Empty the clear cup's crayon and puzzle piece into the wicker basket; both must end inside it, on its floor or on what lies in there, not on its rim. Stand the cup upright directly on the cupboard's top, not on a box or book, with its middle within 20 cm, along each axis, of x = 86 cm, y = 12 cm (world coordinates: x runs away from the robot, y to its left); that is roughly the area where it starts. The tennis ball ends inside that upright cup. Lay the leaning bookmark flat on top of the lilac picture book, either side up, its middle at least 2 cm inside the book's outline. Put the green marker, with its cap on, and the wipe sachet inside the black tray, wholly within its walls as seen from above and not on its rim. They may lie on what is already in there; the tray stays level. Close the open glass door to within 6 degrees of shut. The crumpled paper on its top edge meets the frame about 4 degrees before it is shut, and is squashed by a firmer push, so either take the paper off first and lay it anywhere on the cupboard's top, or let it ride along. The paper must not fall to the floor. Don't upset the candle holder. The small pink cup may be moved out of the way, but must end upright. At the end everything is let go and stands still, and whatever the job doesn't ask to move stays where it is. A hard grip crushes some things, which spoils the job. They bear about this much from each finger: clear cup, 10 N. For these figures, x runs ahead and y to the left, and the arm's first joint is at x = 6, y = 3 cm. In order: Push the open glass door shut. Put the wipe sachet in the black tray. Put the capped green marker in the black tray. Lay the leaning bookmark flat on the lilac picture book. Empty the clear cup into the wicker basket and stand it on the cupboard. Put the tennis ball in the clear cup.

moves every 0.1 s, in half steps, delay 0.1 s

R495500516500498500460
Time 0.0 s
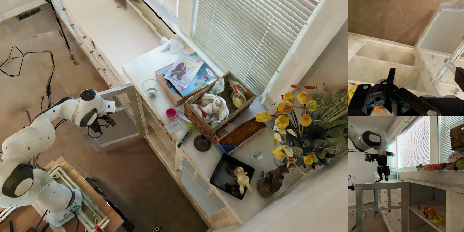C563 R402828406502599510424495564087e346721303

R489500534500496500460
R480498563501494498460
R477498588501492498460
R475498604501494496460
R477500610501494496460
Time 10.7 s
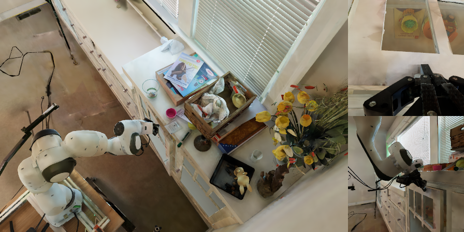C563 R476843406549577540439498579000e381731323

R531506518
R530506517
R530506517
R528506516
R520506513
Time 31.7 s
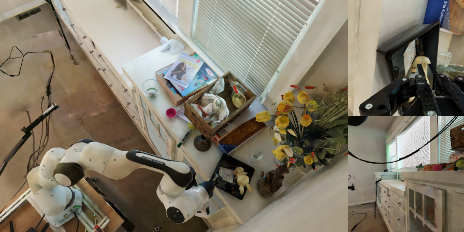C563 R551787316557564552534424555014e400743320

R436484552470450487519
R435492554470450487509
R435498556470450487500
R435498556470450487500
R435498556468450486500e459470492
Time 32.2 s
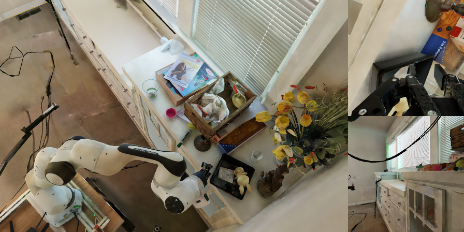C563 R540786326546571553511436576033e393738321

R435496554468450486500e458470489
R435494554470450487500
R438492556471450486500
R440492557471450486500
R440494557471450486500
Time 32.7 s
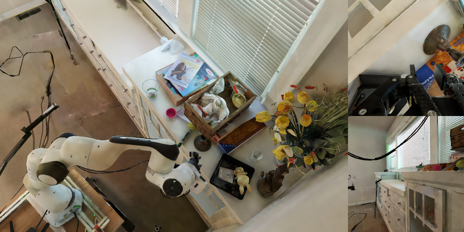C563 R528787336534580549483454587033e386733321

R442492554471452486500
R443492550471452486500
R447492548472452484500
R451494548472452484500
R457496550470454483500
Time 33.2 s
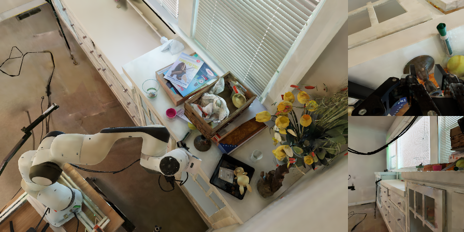C563 R517788346525587542458471586033e380730320

R462498551470456483500e470484483
R478496536481466486500e479488484
R485494534485470486500
R490494527487472488500
R492494527487474488500
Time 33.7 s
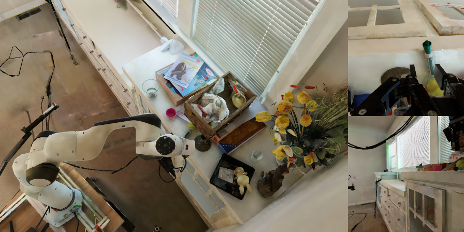C563 R508790355520592532436488576033e376728319

R496494529490478487500
R498494526491480488500
R502492521493484490500
R502492517493486490500
R504490515493486490500
